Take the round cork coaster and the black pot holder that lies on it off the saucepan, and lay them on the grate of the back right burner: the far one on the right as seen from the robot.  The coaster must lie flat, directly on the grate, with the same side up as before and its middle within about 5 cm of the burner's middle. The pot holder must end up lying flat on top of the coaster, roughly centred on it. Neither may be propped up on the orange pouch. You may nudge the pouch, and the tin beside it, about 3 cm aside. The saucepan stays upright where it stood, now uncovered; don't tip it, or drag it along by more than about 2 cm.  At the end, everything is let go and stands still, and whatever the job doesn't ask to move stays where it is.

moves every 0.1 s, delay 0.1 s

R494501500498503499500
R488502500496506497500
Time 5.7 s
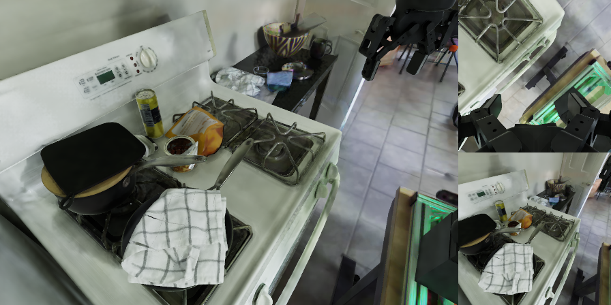C544 R572552356503600499597497522085

R483504501494509496500
R480504500492511495500
R483504500493510496500
R482504500493510496500
R481504500492511496500
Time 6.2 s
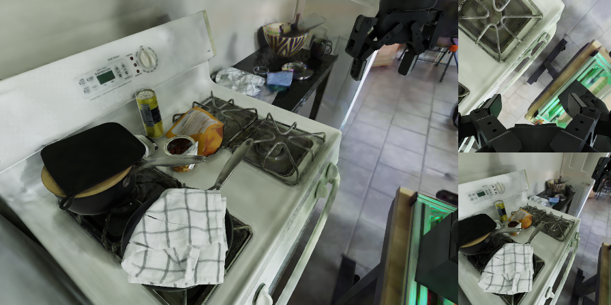C544 R568553357506600493599495514085

R479505500492512495500
R477505500491512495500
R481504499493510496500
R481504499492510496495
R481505499492511495495
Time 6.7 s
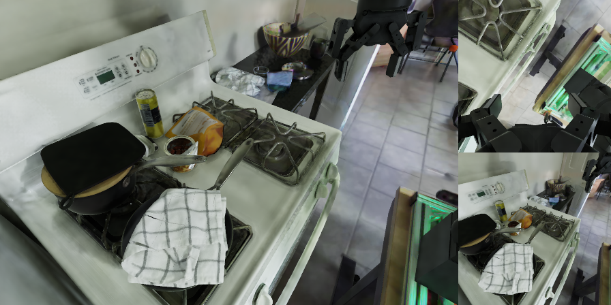C544 R562554357509598484600491503085

R479505500492512495495
R477505500491512495490
R481504500493510496500
R481504500493510496500
R481504499492510495500
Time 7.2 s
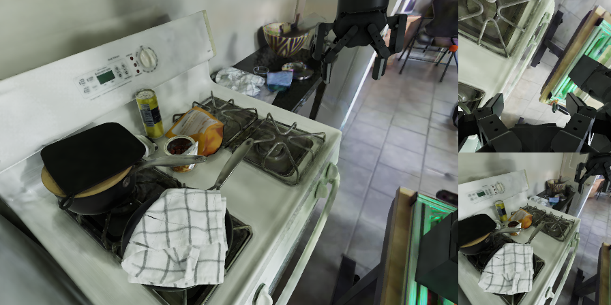C544 R556555357511596475599486493079

R479505499492511495500
R477505499491512494500
R482504499493510496500
R481504500492511495500
R481504500492511495500
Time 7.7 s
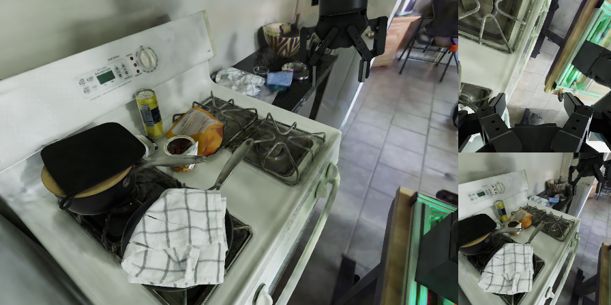C544 R550556357513593467597481483075

R479505500492512495500
R477505500491512495500
R481504499493510496500
R481504499492510496500
R480504499492511495500
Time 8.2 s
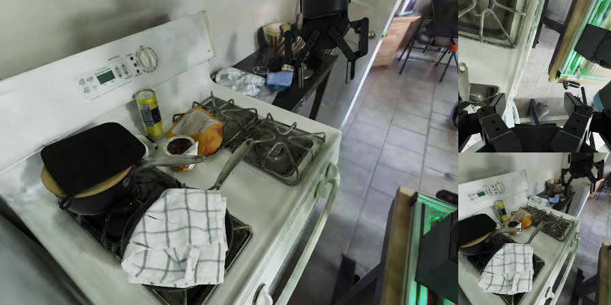C544 R544557358513590458593474474075

R479504500492512495500
R477505500491512495500
R481504500493510496500
R481504500493510496500
R480504500492510495500
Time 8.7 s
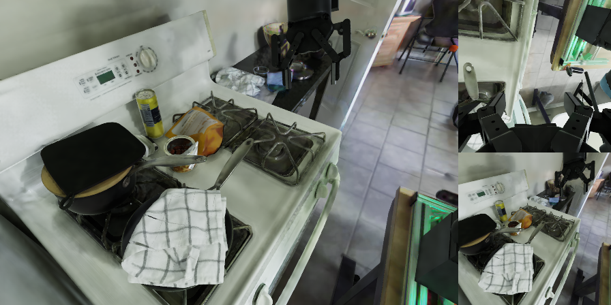C544 R537558358511585449588467465075

R479504499492511495500
R477505499491512494500
R481504499493510495500
R481504500492511495500
R480504500492511495500
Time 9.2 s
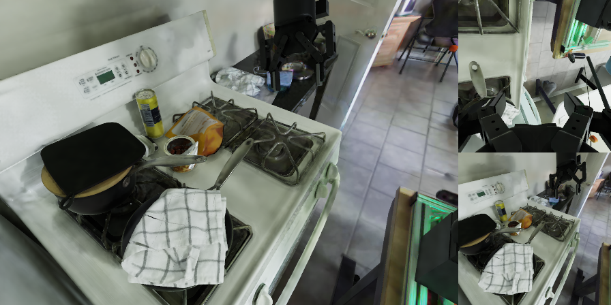C544 R531560358509581442581460458075

R478504500491512495500
R477505500491513495500
R481504500493510496500
R481504500493510496495
R480504500492511496495
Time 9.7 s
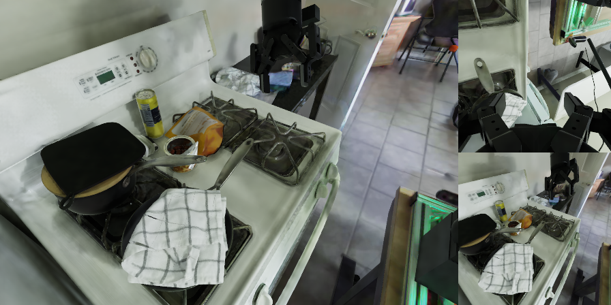C544 R525561358506575435574453452075

R479504500492512495495
R477505500491512495490
R481504501493510495500
R481504501492510495500
R480504501492511495500
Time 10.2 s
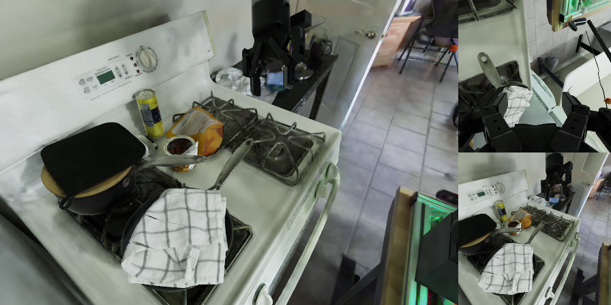C544 R518562358501570429566446448067

R478504501491512495500
R477505501491513495500
R481504501493510496500
R481504501493510496500
R480504501492511495500
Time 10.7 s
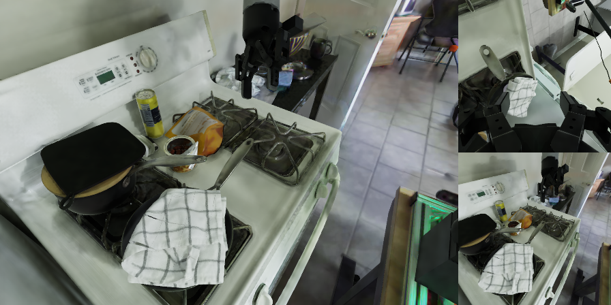C544 R512563359496564424557439445065

R479504501492512495500
R477505501491513494500
R481504501493510495500
R481504501492510495500
R480504501492511495500
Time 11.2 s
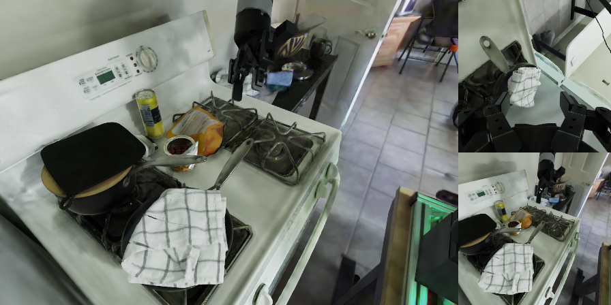C544 R506564359490559420548432444065

R478505501491512495500
R477505501491513495500
R481504501493510496500
R481504501493510496500
R480504501492511496500
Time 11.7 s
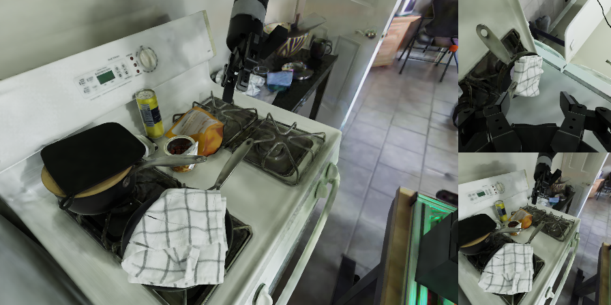C544 R500565359483553417538426445065

R478505501492512495500
R476505501491513495500
R481504501493510495500
R480504501492510495500
R480504501492510495500
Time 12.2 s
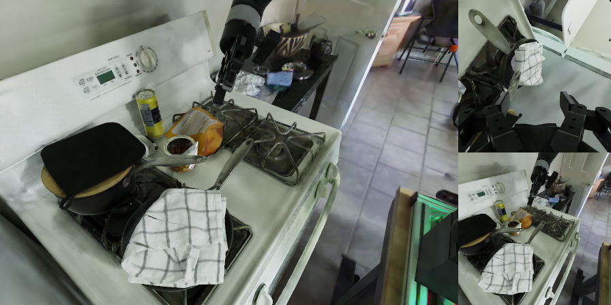C544 R494566360476548415528420447065

R478505501492511495500
R476505501491512495500
R480505501493510496500
R480505501492510496495
R480505500492511495495
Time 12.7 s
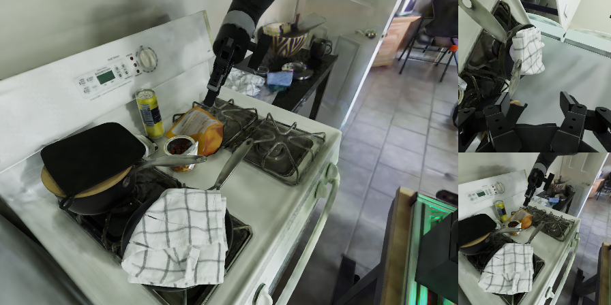C544 R487566360468542415518415451065

R478506500491512495495
R477506500491513494490
R481506500493510495500
R481506500492510495500
R480506500492510495500
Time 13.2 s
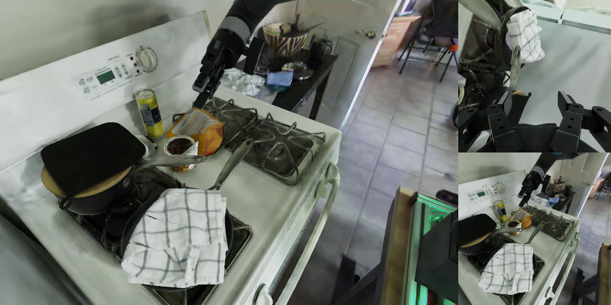C544 R481567361460538416509411456057

R478506500491511495500
R477506500491512495500
R481506500492510496500
R481506500493510496500
R481507500492510496500
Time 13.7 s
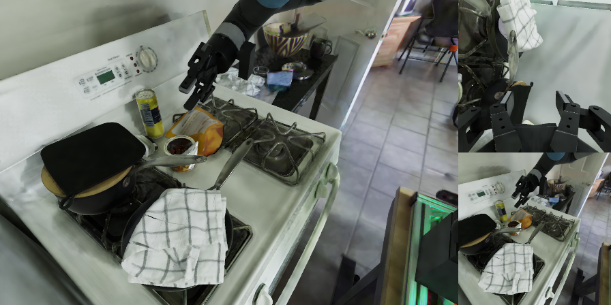C544 R475568361452533418500407462055

R479507500492511495500
R477508501491511495500
R479507501492510495500
R479509501493509496500
R479510501494508496500
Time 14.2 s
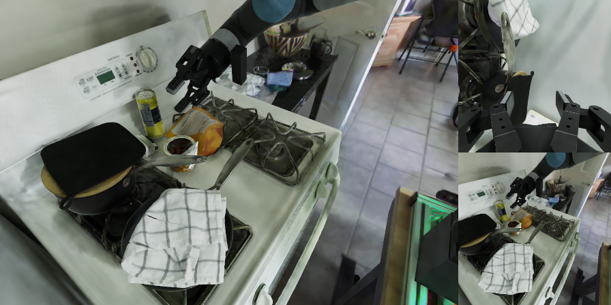C544 R468570362445530422492405470055

R479511502494508496500
R478512502494508496500
R478512502494507497500
R478512502494507497500
R478512502494507497500
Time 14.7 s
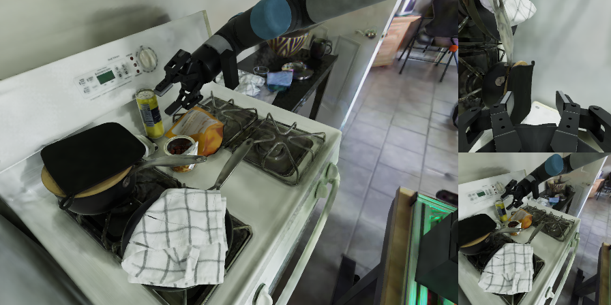C544 R462572363440527425487404476055

R483510501496505497500
R485511501497504498500
R486511501498502499500
R487512502
R487512502
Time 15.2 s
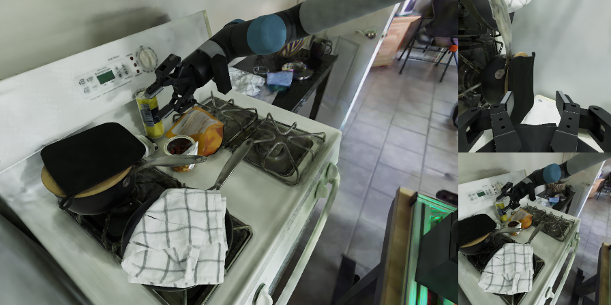C544 R457575364437526427484404479055

R488511502
R489510502
R490510502
R491509502
R491508501
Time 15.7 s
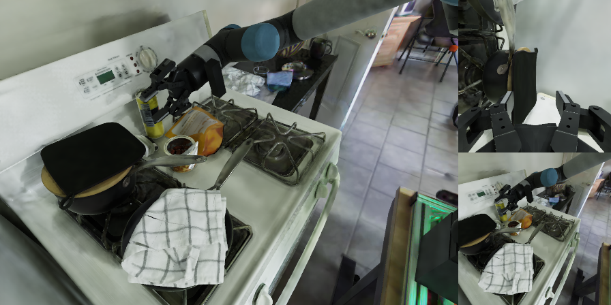C544 R453577365437526427484403479055

R492507501
R493507501
R493506501
R494506500
R494505500499500499500
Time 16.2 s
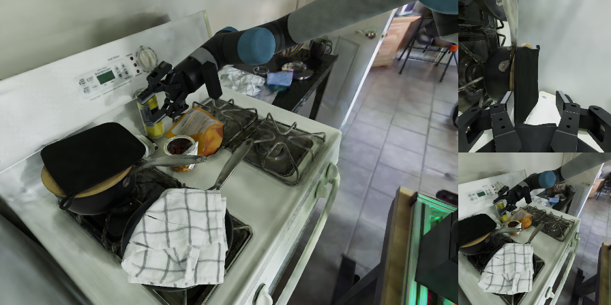C544 R451579366437526427484403479055

R495505500
R496505500
R496505500
R496504500
R496504500
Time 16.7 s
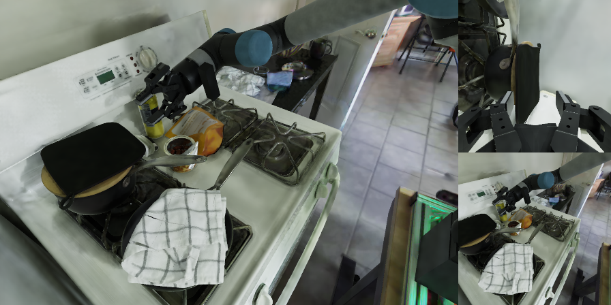C544 R450580366437526427483403480055

R496504500
R496504500
R496504500
R497504500
R497504500
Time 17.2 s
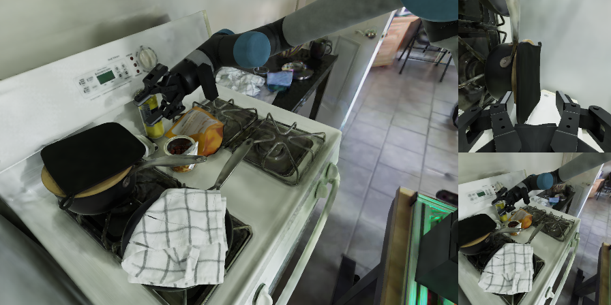C544 R449581366437526427483404480055

R497504500
R497504499
R498503499
R498503499
R499502499
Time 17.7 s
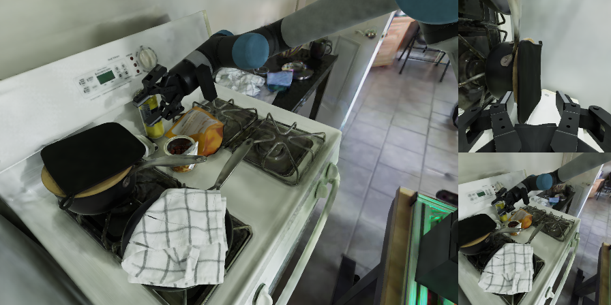C544 R448581367437526427483404480055

R499502499
R499502499
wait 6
R498504497
R496509494
R493513491
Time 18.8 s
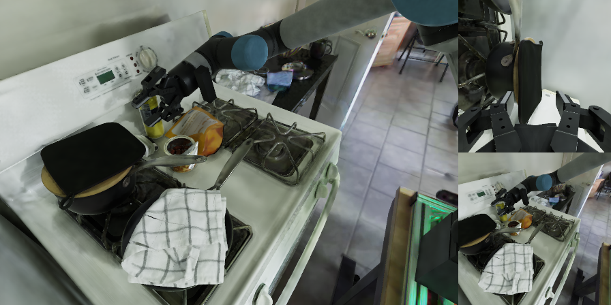C544 R447582366437526427483403480055

R494513492
R493515490
R492516490
R492517489
R493515490
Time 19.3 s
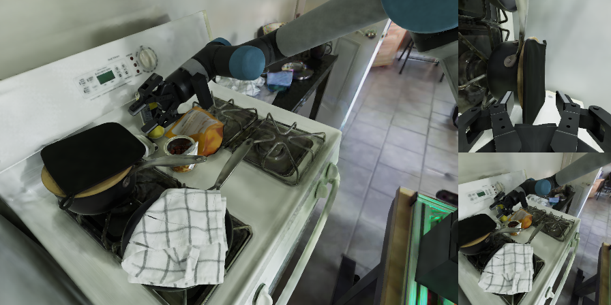C544 R445586364437526427483403480055

R493513490
R493512490
R493511490
R493510491
R493509491
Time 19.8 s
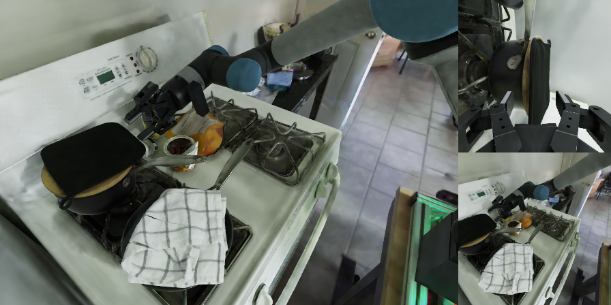C544 R443589361437526427483403480055

R494508491
R494506492
R495505492
R496504493
R496504494
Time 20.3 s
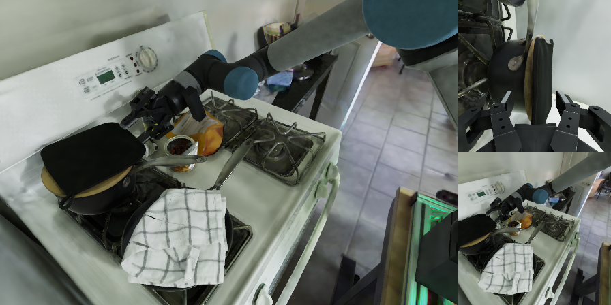C544 R441591358437526427483403480055

R496503494
R496503495
R496502495
R497502496
R497502496
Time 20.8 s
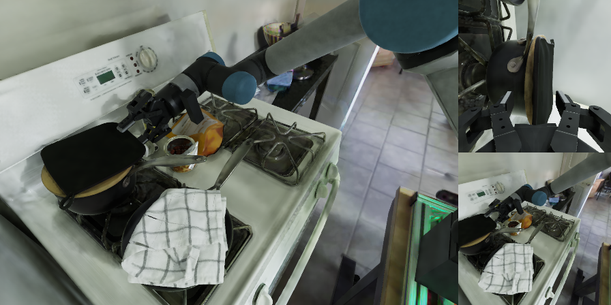C544 R440592357437526427483403480055

R497501497
R497501497
R497501497
R497501497
R498501497
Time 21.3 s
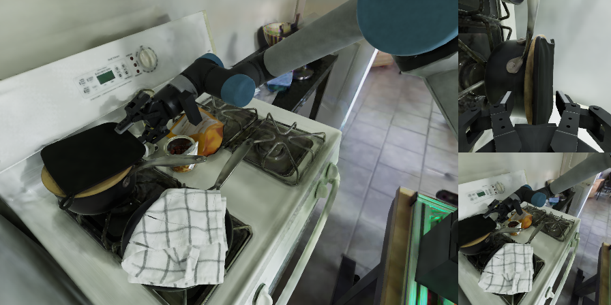C544 R439592356437526427483403480055

R498501497
R498501497
R497501497
R497501497
R497501497
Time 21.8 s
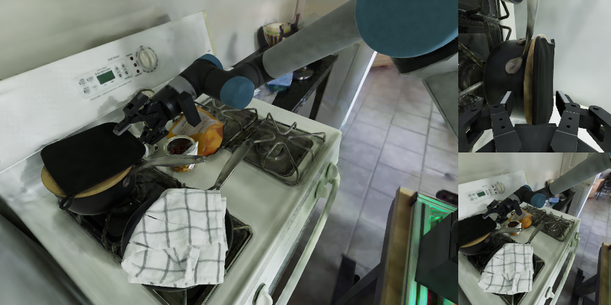C544 R438592355437526427483403480055

R498500497500501500460
R499500498500501500460
R499500499500501500460
hold
R501502499499500500460
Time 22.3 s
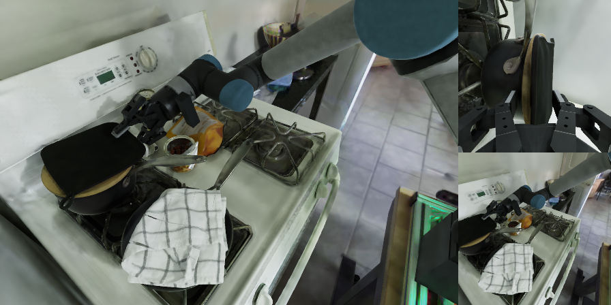C544 R437592354436526427483403480030

R501502499499500500470
R501501499499500500480
R501501500500500500480
R500501500500500500480
hold
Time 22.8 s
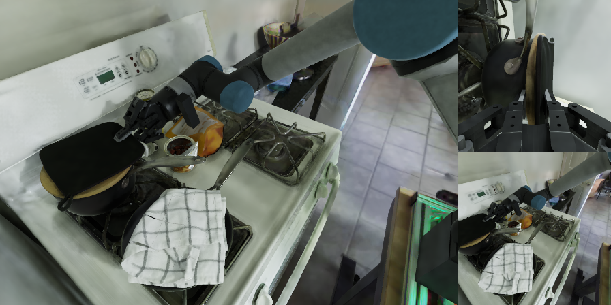C544 R437592354436525427483403481020

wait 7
R500496500
R501491500
R501485500
R501479500
R501476500
R501474500
R501472500
R501471500
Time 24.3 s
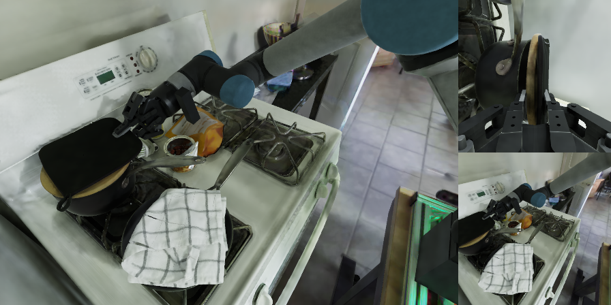C544 R438588354437525427483403481019

R501475500
R502474501
R503473502
R504471503
R504470504
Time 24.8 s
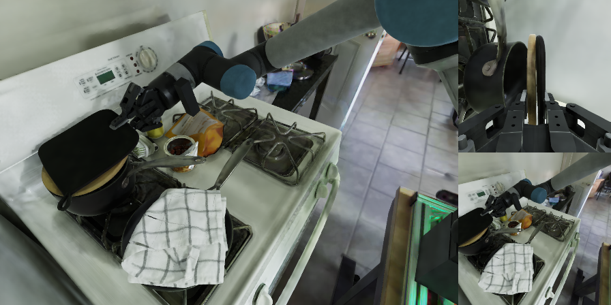C544 R438582354437525427482403482017

R504474504
R506476507
R508478510
R511478513
R512478515
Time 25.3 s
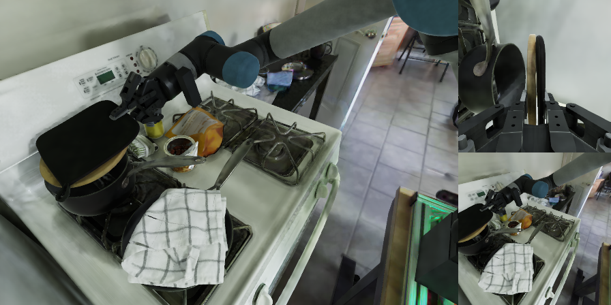C544 R440576355437525427482403482017

R514478516
R514478517
R514479516
R514481518
R514484518
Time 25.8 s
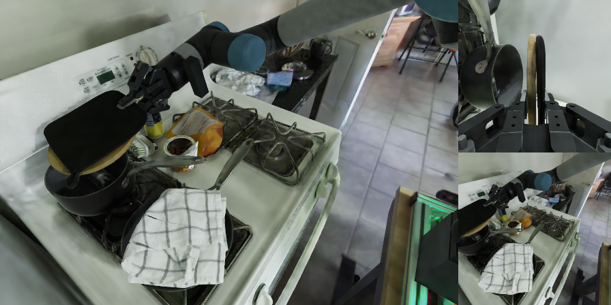C544 R444572359437525427482403482017

R515486520
R515487520
R515488521501501501490
R516488521
R516488521
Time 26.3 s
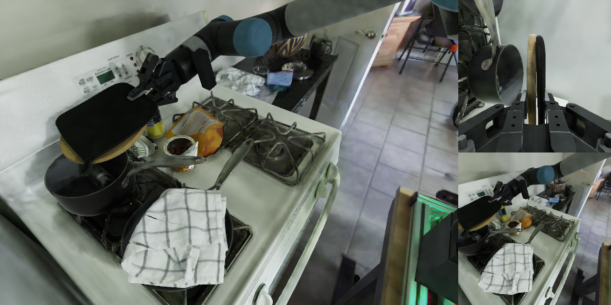C544 R449571365437525427482403482017

R515488520
R514489520501502501490
R514490520
R515491520
R515492521
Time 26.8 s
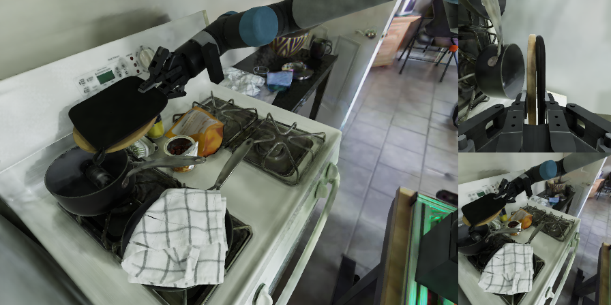C544 R453570370436525428482403482017

R516493521
R516493521501502501490
R516492521
R515492520
R515493520
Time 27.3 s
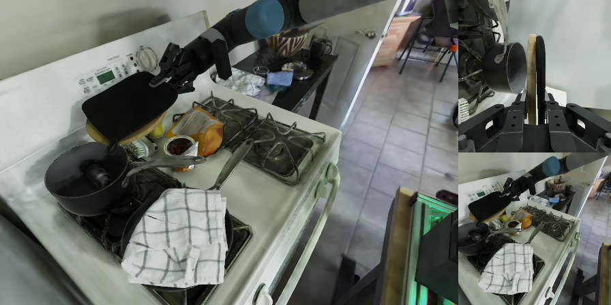C544 R458570376435525429482403482017

R515493520
R515493521501501501490
R515493521
R515493521501502501490
R515493522
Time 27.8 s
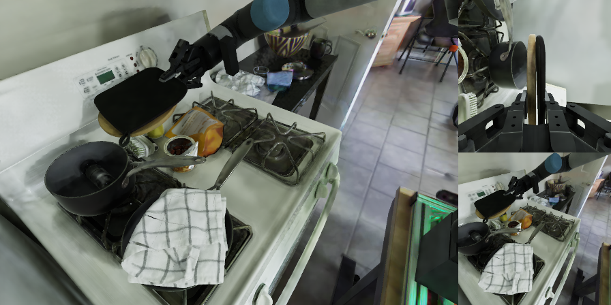C544 R462570382434525429482403483017

R515494522
R514493520
R515493520501502501490
R515494520
R515495521
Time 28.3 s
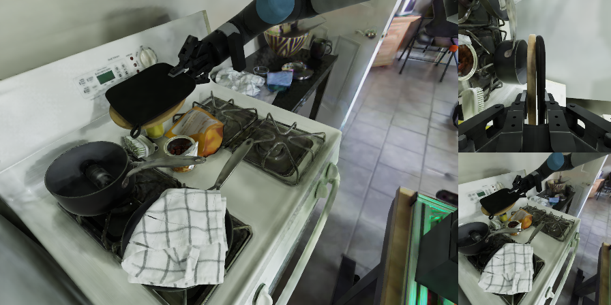C544 R466570387433525430482403483017

R515494521
R515494522501501501490
R515495522
R516496522500502501490
R515497521
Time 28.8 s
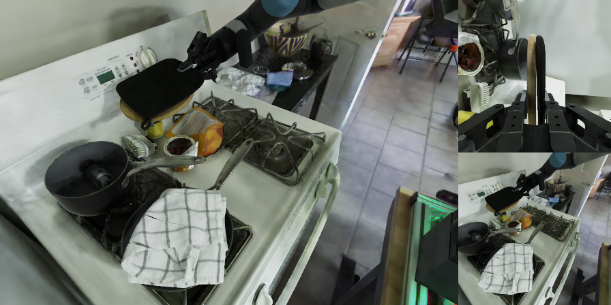C544 R471569393432525431482403483017

R515497521
R515497521
R515497521
R515497521501502501490
R515497521
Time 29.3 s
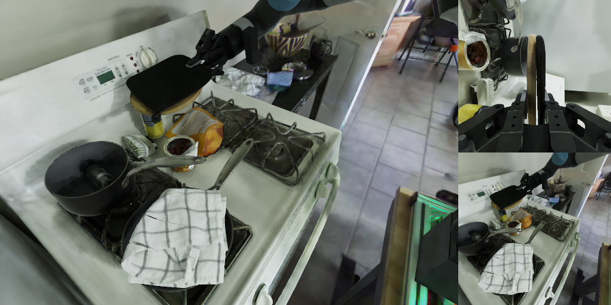C544 R475569398431524432482403484017

R515497522
R516498522
R515498521
R515498521500501500490
R515497520
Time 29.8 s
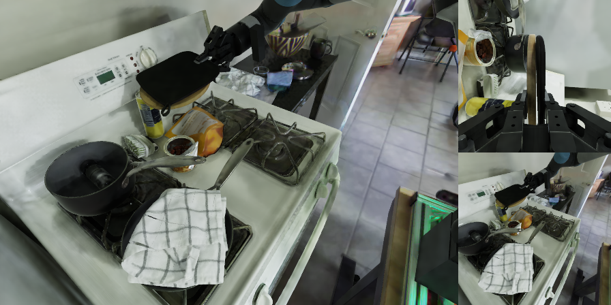C544 R479569404430524433482403484017

R515497521500502500490
R515497521
R515497522
R516498522
R516498522500502501490
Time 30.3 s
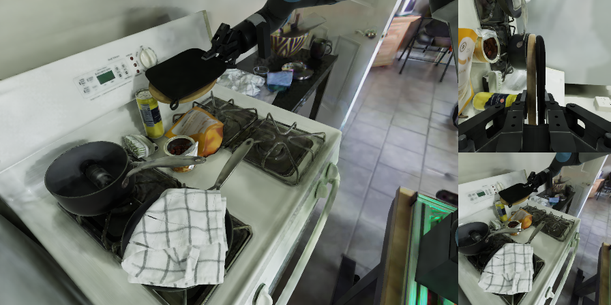C544 R484569411429524434482403484017

R515498520
R515498520
R515499520
R516500520
R516501521
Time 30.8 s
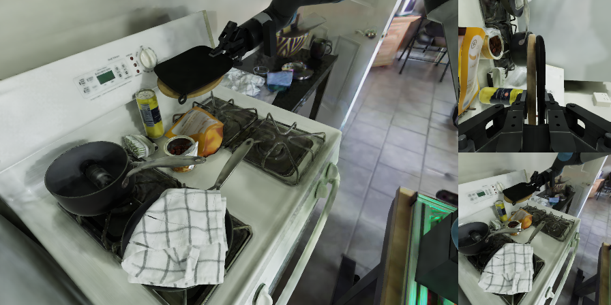C544 R488569416428523434482403485017

R516501521501502500490
R516501521
R516501521
R515501520
R515502519
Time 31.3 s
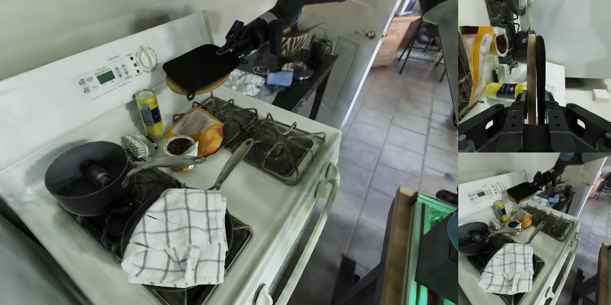C544 R493571422427523435482403485017

R516504518
R516506518500501501490
R516507518
R516507518
R516508518
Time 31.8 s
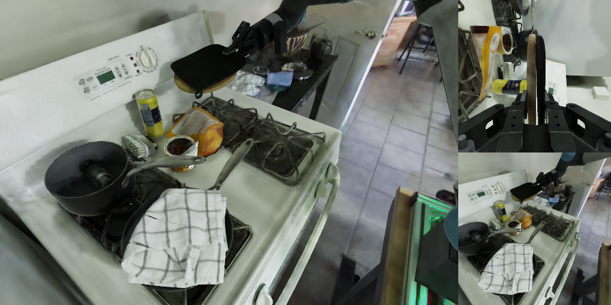C544 R497573427427523436482403486017

R517508518
R515507517
R515509516
R514511515
R514512514
